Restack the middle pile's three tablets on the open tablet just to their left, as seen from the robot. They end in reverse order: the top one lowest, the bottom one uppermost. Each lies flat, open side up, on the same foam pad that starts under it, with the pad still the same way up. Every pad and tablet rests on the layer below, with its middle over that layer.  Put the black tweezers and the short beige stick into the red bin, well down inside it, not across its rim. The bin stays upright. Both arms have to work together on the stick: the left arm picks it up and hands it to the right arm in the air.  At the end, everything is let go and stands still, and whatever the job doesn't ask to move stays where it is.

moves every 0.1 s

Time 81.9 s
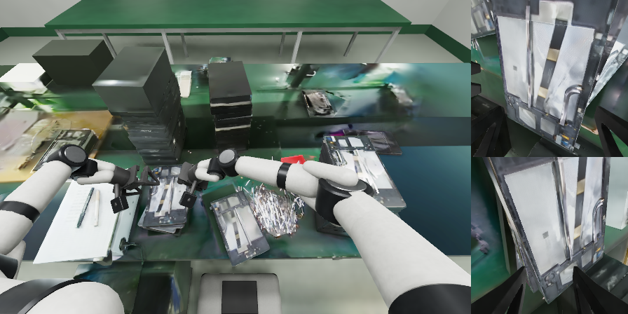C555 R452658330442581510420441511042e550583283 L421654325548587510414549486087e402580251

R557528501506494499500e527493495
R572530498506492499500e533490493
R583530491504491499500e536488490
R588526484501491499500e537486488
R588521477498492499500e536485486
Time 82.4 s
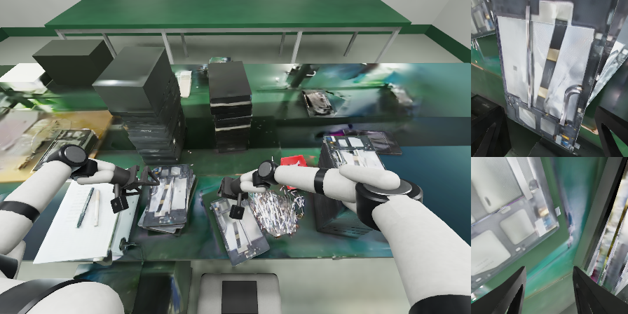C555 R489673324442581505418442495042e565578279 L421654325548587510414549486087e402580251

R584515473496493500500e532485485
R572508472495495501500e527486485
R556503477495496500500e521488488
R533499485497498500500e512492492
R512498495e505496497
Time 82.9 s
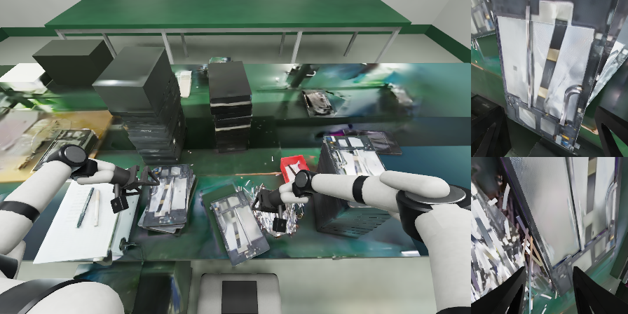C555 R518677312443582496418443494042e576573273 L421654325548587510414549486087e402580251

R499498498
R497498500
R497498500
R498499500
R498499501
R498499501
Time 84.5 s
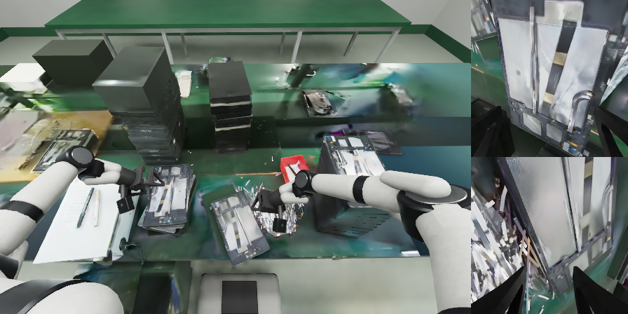C555 R517676312442581496419442494042e576572273 L427656326547588511413548490087e402580251

L544501513510504501500e500494499
L551501510510503501500e500492498
L557500505509501500500e500492497
L562498499508499498500e500491497
L564496491506497497500e500490496
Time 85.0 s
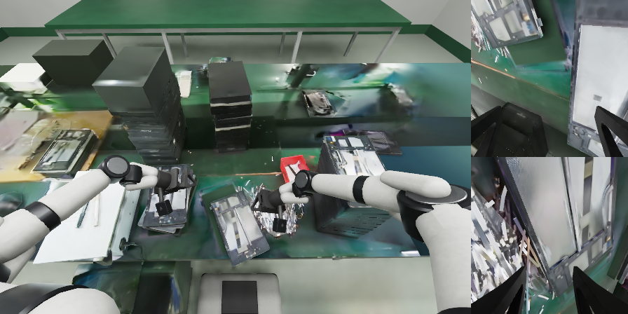C555 R517676312442581496419442494042e576572273 L456657327548585522413550498087e402577250

L561495483503495497500e500490496
L557494477500493497500e500491495
L551493472497491497500e500491495
L544493468495490497500e500491494
L536493467493490498500e500491494
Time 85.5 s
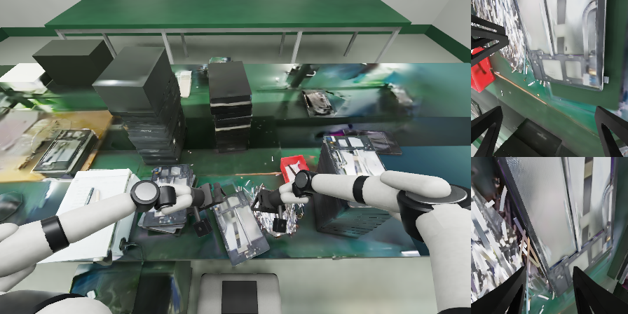C555 R517676312442581496419442494042e576572273 L483655311550583524418554484087e402573248

L527493468493490499500e500492495
L520494473493491500500e500493495
L513495479494494500500e500495497
L507496490497496500500e500497498
L501498498e500498499
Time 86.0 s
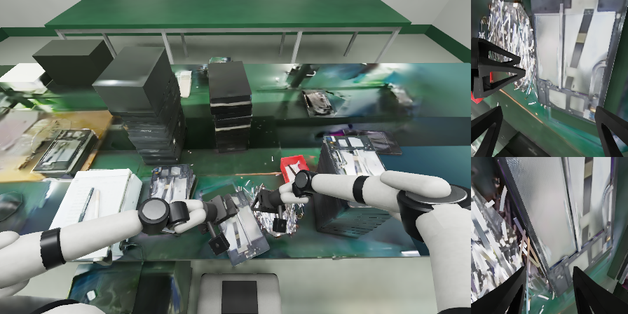C555 R517676312442581496419442494042e576572273 L492654299548585520420552469087e402570246

hold
L499499502
L499500502
L499500502
L499500502
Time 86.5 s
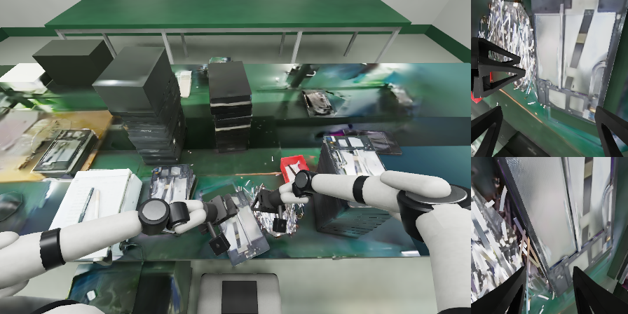C555 R517676312442581496419442494042e576573273 L492653299548585521421552469087e402571246

hold
R498503497500499500500 L499514500
R495507494500498500500 L498529497
R494509493 L499538494499499500500
R494511493500498501500e504514498 L503538492
R498508495e506512497 L504521497
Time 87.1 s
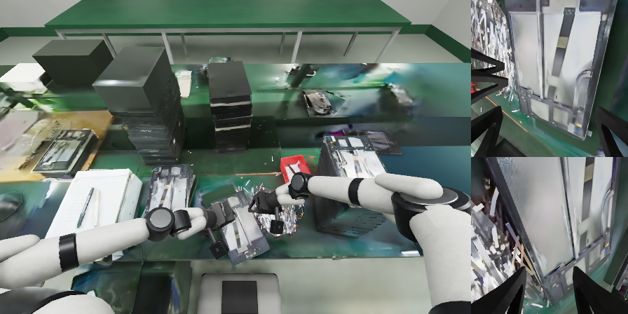C555 R513678311441580495420441490042e576575273 L489667298546586521420550467087e403577247

R499509494 L503519497500500498500
R504511494 L503520497
R503510497 L501524497500499499500
R502507498 L503514496
R504507500e506510496 L505510498
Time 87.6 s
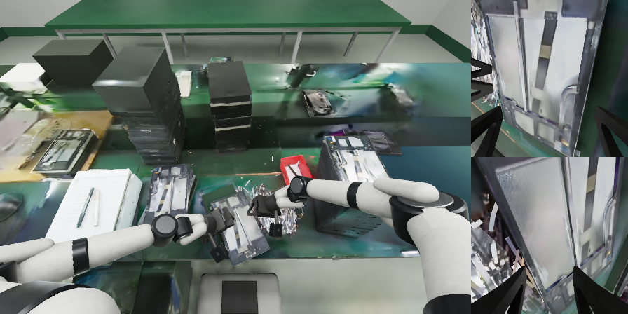C555 R513681310440580494420440490042e576578273 L489675297546586521421551465087e404583248

R502507501e507511496 L505510500
R504508496 L505512500
R506509493498500498500 L505509500
R504506496 L505507501
R503505498 L504506501
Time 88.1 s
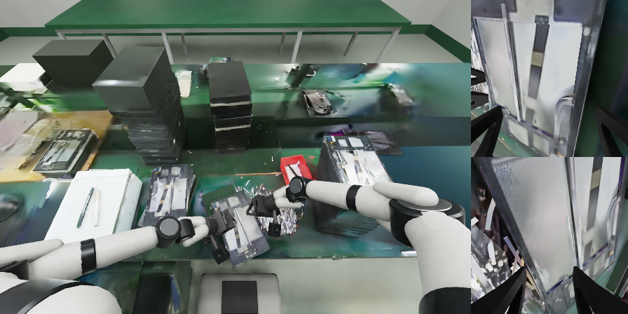C555 R512682310440580494421440490042e577581272 L490680296546586521421551465087e405586249

R503505498 L504505501
R504505498e506507496 L504505501
R504505499e507508495 L504505501
R504506497 L504504501
R506506494 L504502501
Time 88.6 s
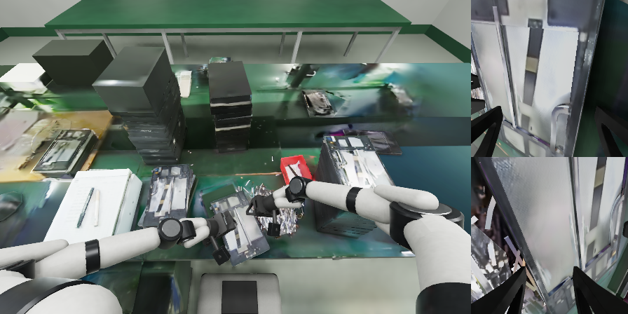C555 R512683310440580494420440490042e578583271 L490682296546586521421551465087e406588249

R504504496 L503500502
R504502498 L503499502
R504503497 L503499502
R503502498 L503499502
R501501499 L502500501
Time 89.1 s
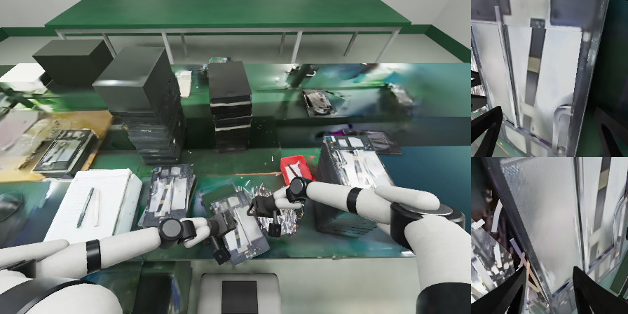C555 R513684310441581494420441490042e579583271 L491682296547586521421551466087e406588249

hold
hold
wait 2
R499502499 L501501502
R498504498 L503503503
R494503496 L506501503
